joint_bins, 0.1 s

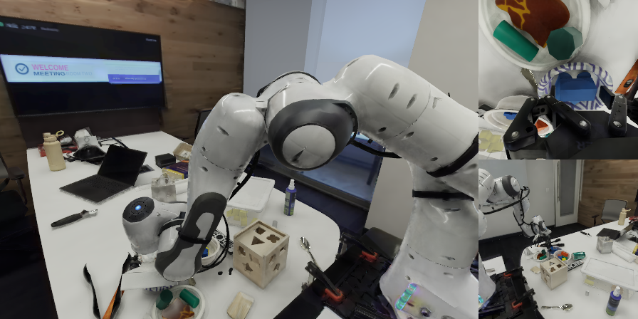R joints 53 64 -18 -92 -13 158 89, 570 373 56, 29 -19 -94, 54 84 0, 76. Camera -15 572 669, 70 -63 -35, -66 -75 3

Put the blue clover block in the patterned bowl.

123 120 131 119 124 132 116 217
